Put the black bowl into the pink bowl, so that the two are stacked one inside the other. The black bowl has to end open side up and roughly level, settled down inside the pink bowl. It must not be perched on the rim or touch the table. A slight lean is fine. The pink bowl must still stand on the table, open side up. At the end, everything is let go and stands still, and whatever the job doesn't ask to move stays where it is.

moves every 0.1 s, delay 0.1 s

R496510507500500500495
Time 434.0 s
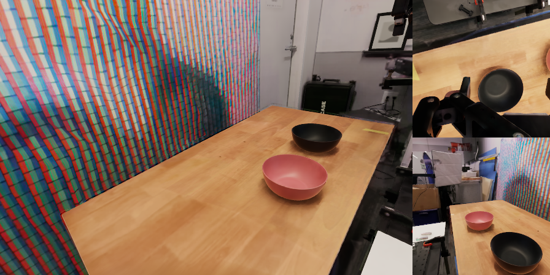C525 R637513409492598484415485450083e680438306

R493520513501500501495
R489531521502500501488
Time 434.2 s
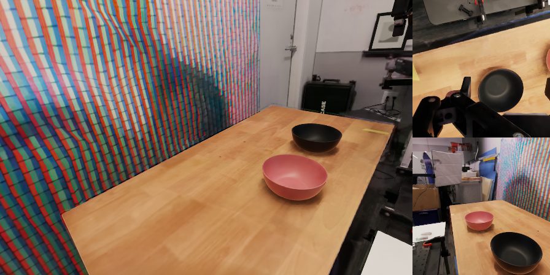C525 R637514409492598484415485450080e680438306

R486538526502500501492
R485537525501500502494
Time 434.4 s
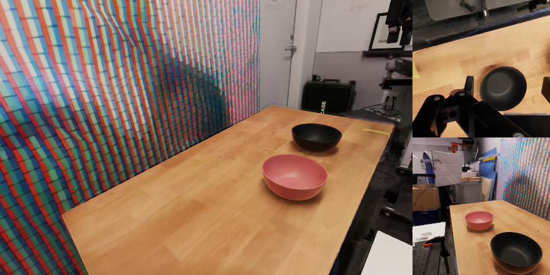C525 R636518412493599485414486450073e678437309

R484537525501500502492
R483537526501499503492
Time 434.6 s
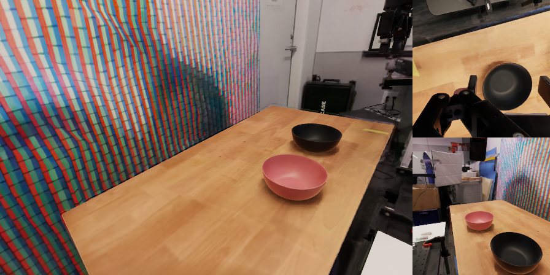C525 R634524415493599486414487451069e676436312

R482537526501499503493
R482539526501499504492
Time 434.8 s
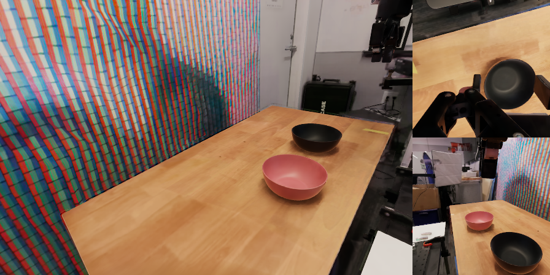C525 R632529419493599486414487451061e674435317

R482540526502499503491
R483540526502499503491
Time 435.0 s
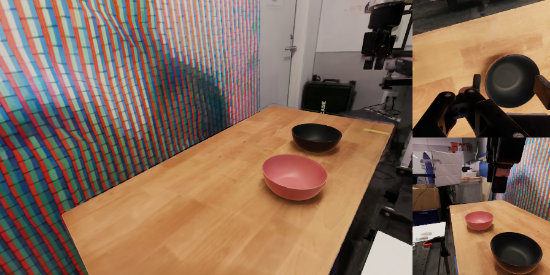C525 R631534421492599487414486451061e672434320

R483541525502499503488
R483542524502500503492
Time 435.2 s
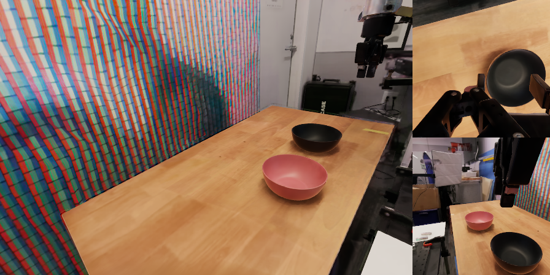C525 R628541426491599488414486451051e668434326

R484541524502500503494
R484542522502499503500
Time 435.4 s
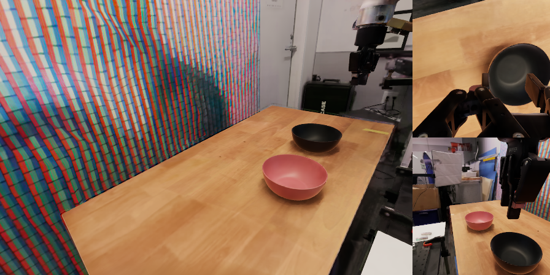C525 R626547429491599489414486451044e665434331

R484543522502499503500
R485542521502499503500
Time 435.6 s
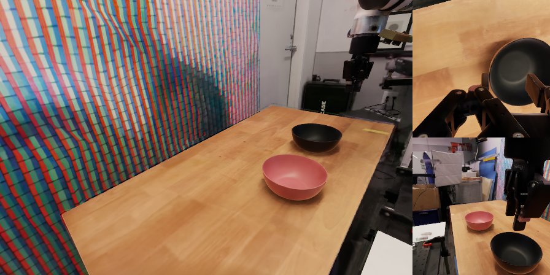C525 R624554431490599489414486451044e662434336

R489530516
R491526514
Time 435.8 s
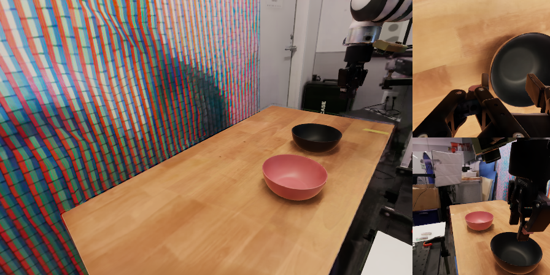C525 R622560433489599490414485451044e659435340

R491521513
R491519513502500502500
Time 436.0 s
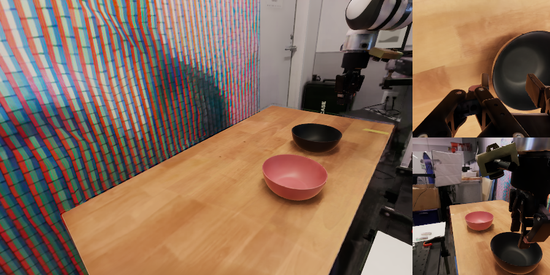C525 R622564434489599490414485451044e656436344

R491517512
R492515511
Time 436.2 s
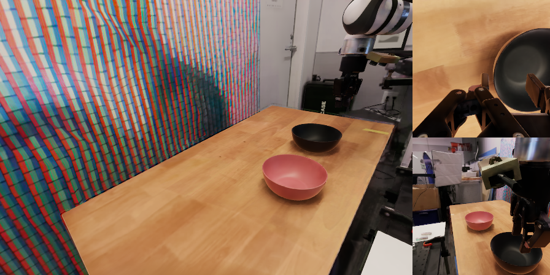C525 R621567435489599490414485451044e654436346

R493512509
R493510508502499502500
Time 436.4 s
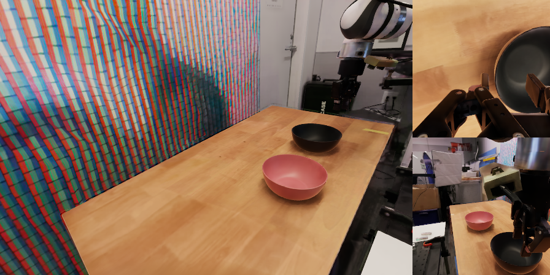C525 R620570436489599490414485451044e653437347

R493509508502499502500
R493508507502499502500
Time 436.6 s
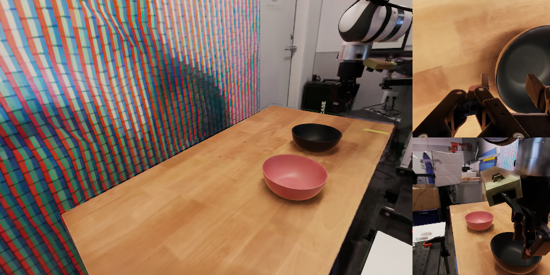C525 R620572436489599490414485451044e652437349

R493509506502499502500
R493507506
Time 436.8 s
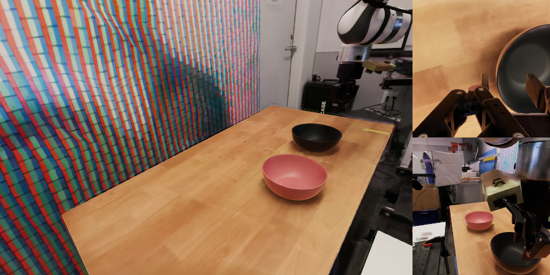C525 R620573436489599491414485451044e651438349

R494504505
R494502505
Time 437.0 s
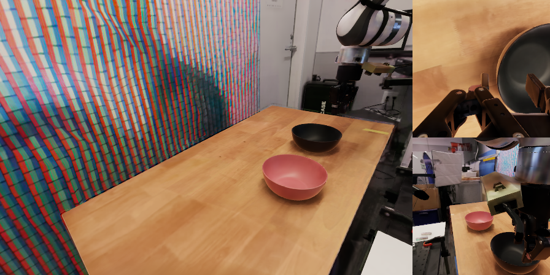C525 R620574437488599491414485451044e651438350

R495500505
R494499505
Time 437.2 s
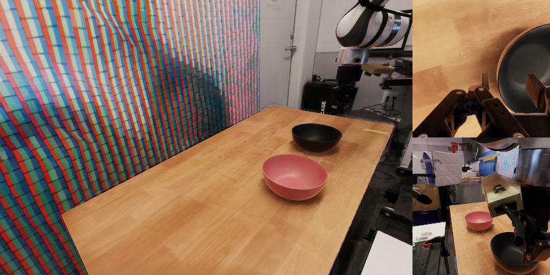C525 R620575437489599491414486451044e651438350

R494499505
R495499504
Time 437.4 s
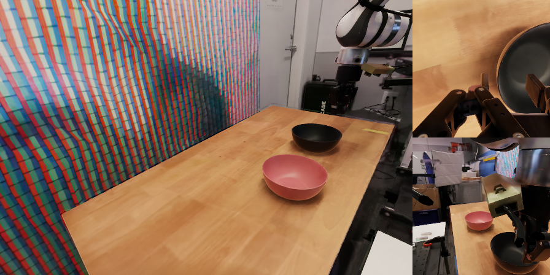C525 R620574437488599491414485451044e651438350

R497500503
R499500502
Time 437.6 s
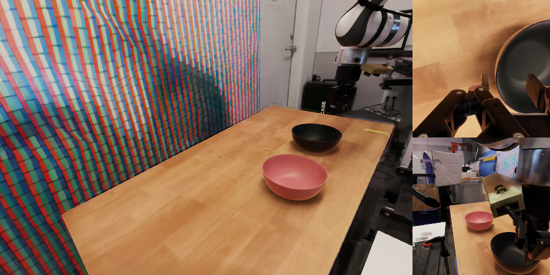C525 R619574437487599492415485450044e650438350

hold
hold
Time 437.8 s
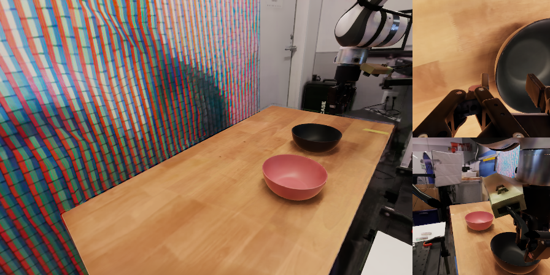C525 R618574438487599492415485450044e650438351

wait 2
R498513503
R497523506
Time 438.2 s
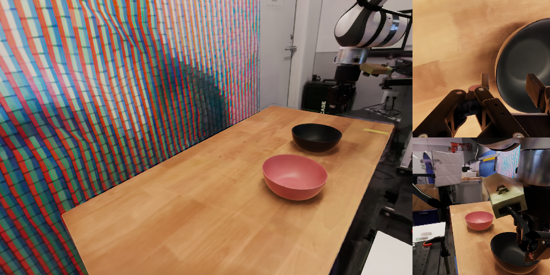C525 R618574438487599492415485450044e650438351

R496527507
R496530506
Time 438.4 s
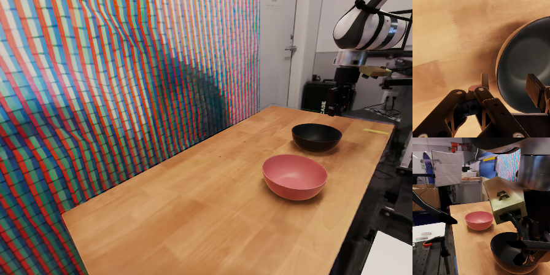C525 R618576438486599493415484450044e649439352

R496527504
R496523503
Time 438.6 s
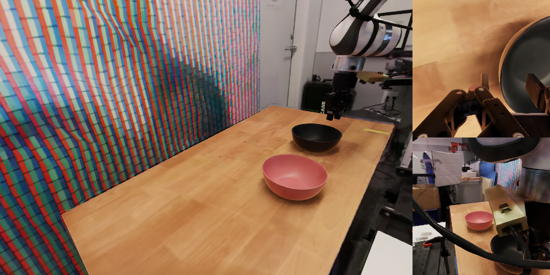C525 R617581439487599492415485450044e646441356

R497518503
R497511502
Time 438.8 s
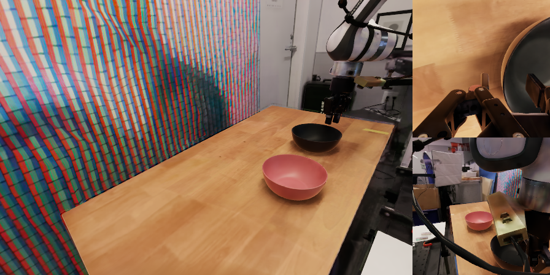C525 R617585439487599492415485450044e644442358

R498508502
R498507501
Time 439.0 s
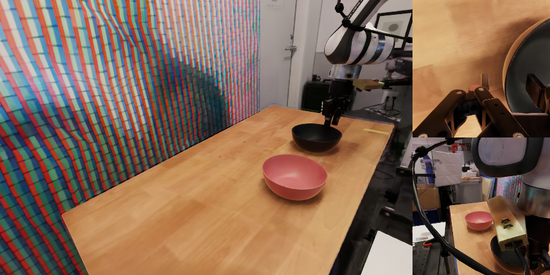C525 R617587440487599492415485450044e643443359

R498508500
R499509500
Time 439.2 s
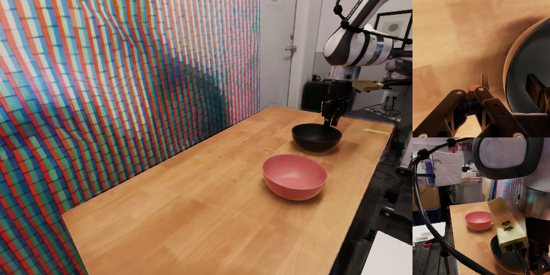C525 R616588440487599492415485450044e642444360

R499508500
R499508500
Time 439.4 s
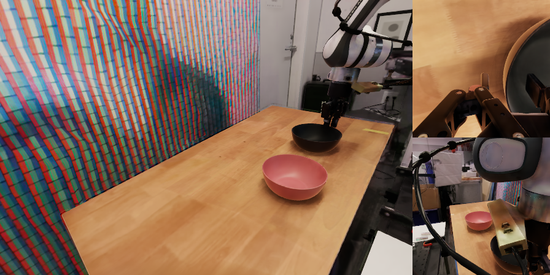C525 R616589440487599492415485450044e642444361

R500505500500500501460
R500502500500500501460
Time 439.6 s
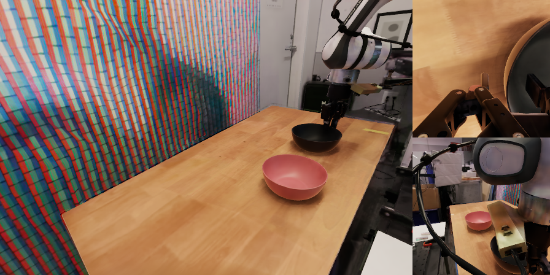C525 R616591439487599492415485450043e641445361

R501500500500500501460
R501499501500500501467
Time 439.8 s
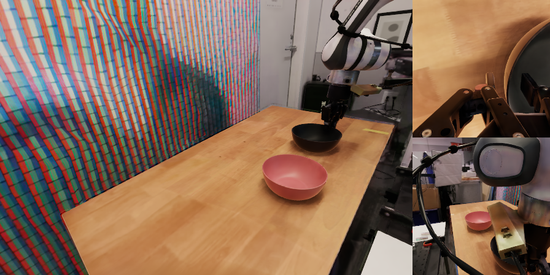C525 R616591439487599492415485450028e641445362

R500499501500500500476
R500499500500500500485
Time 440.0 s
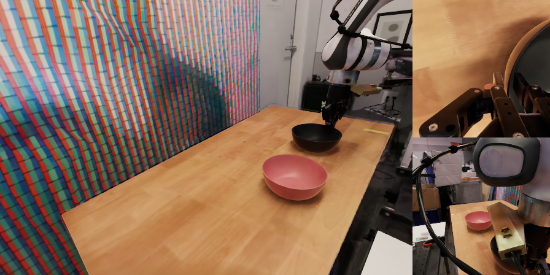C525 R616591440487599492415485450011e641445362

R500500500500500500493
hold
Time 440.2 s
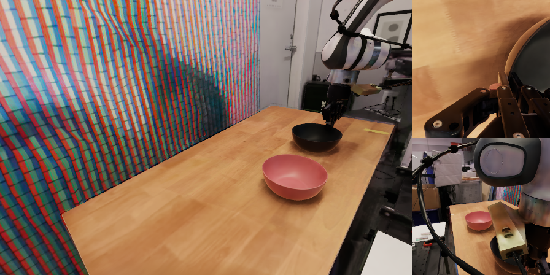C525 R615591440487599492415485450004e641445362

R502501498
R502500498
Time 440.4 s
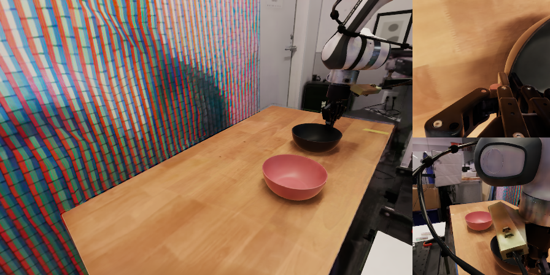C525 R615591440487599492415485450004e641445362

R502500498
R502500498
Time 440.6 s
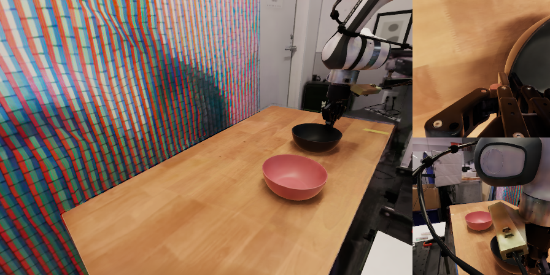C525 R615591440487599492415485450004e641445362

R502500498
R502500498
R502500498
R502500498
R502500498
R502500498
R502500498
R502500498
R502500498
R502500498
R502500498
hold
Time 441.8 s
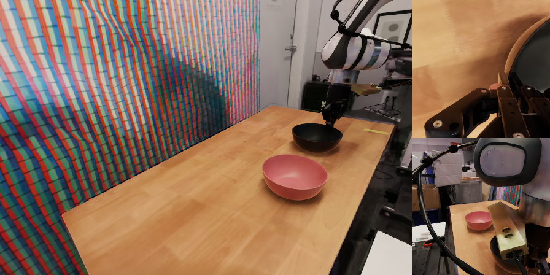C525 R616591440487599492415485450004e641445362

R501493499
R500486499
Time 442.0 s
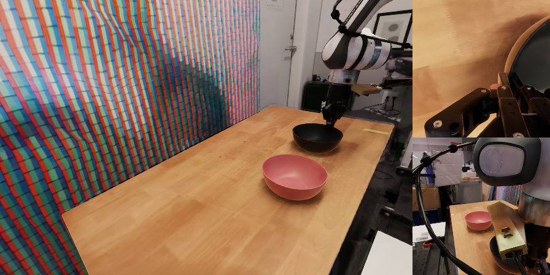C525 R616591440487599492415485450004e642445362

R498471497
R494457496
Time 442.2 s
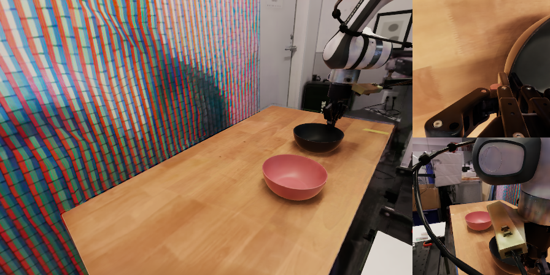C525 R617590440488599493415486449004e642444361

R486443487
R477434478499502503497
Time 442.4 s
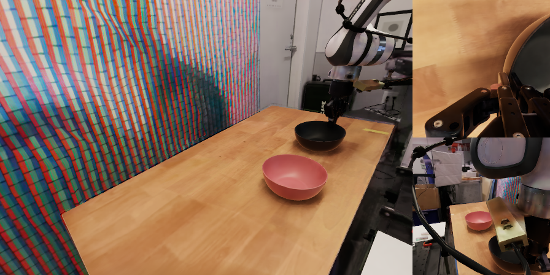C525 R617586439489599493415487449003e644442358

R467434464499502503497
R460439453499501503497
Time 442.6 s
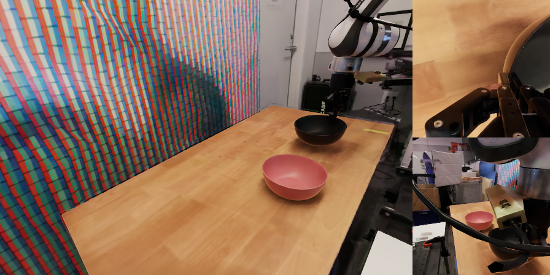C525 R616580438490599493415488449003e646440355

R459452449498501503497
R461463450498501503497
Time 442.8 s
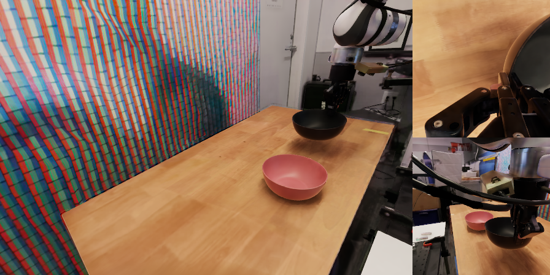C525 R610571431489599493415487449003e652437346

R465471454498502502497
R467477457
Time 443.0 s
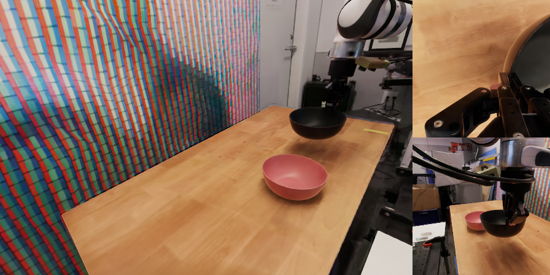C525 R604567424488599493415487449003e655435340

R466480458
R466481458
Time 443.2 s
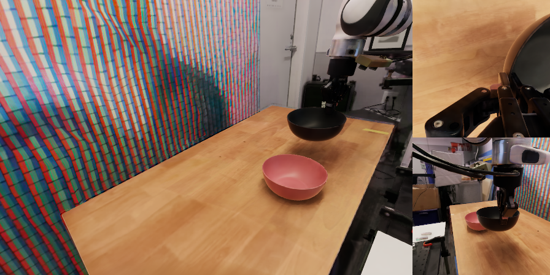C525 R600565418489599493415486449003e657434337

R465484458
R465486459
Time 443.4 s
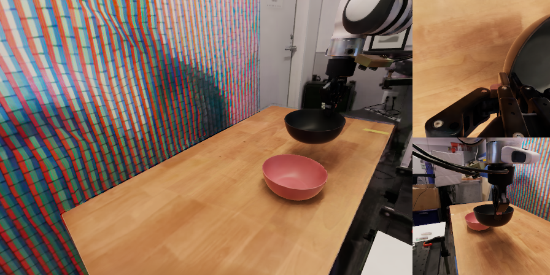C525 R597565413489599492415486449003e658434334

R465487459
R464490460
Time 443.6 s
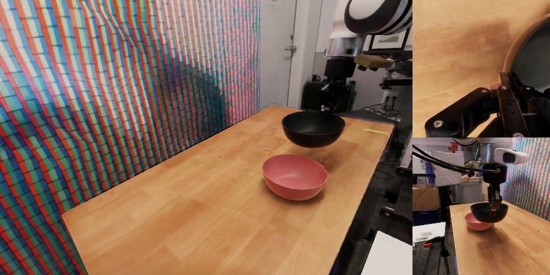C525 R592564405489599492415487449003e659434332

R463493461500501503497
R463495463501502503497
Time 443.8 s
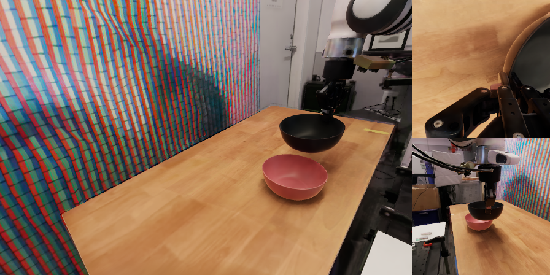C525 R588564399490599492415487449003e659433330

R470495474500502504497
R472496477500502504497
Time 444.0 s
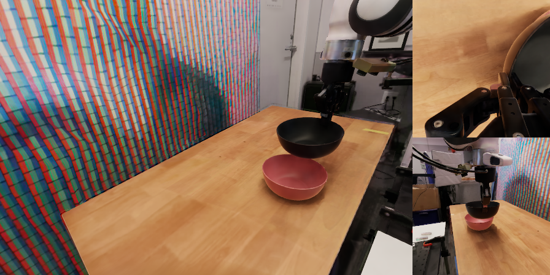C525 R584565394491599492415488448003e659433329

R474497481499503504497
R474497481499503504497
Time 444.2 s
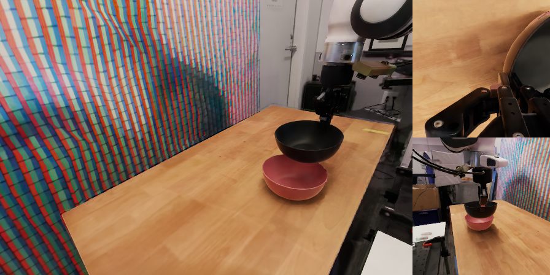C525 R582566391491599493416488448003e659433328

R474497482499503504497
R476497484498503504497
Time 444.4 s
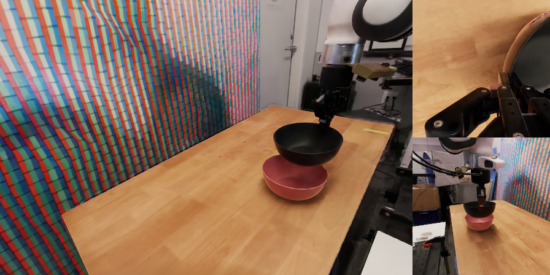C525 R580567388491599493416489448003e659433328

R478498487498503504497
R479498490498503504497
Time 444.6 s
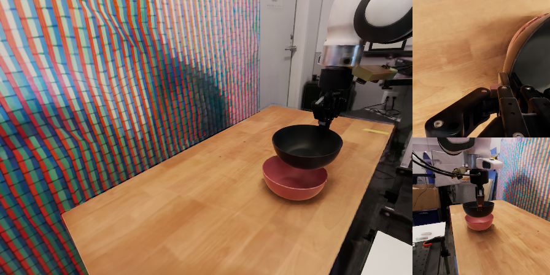C525 R579567386491599493416489448003e658433328

R479499492498503504497
R479500492498503504497
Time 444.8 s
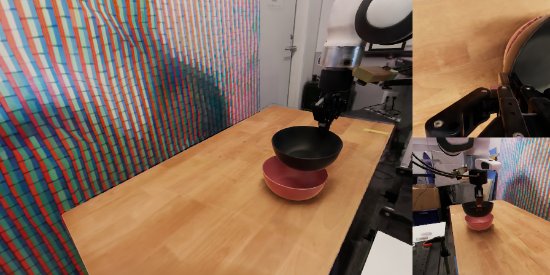C525 R578568385490599494416488448003e658433328

R478501491498503504497
R479500492498503504497
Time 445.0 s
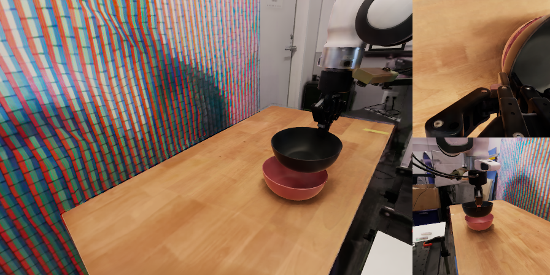C525 R578568384490599494416488448003e658433328

R481498494498503503497
R482497496498503503497
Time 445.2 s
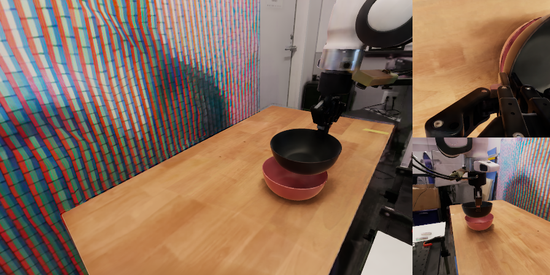C525 R577569383490599494416488448003e657433328

R483495498498503503497
R483495499498503503497
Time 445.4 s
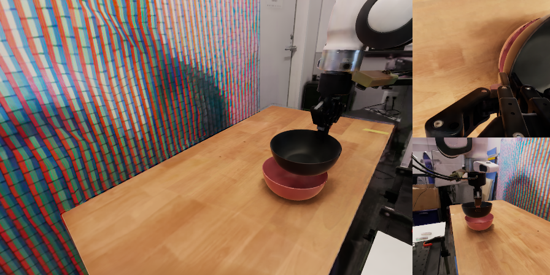C525 R577569383490599494415488448003e657433328

R483495499498503503497
R485495499498502503497
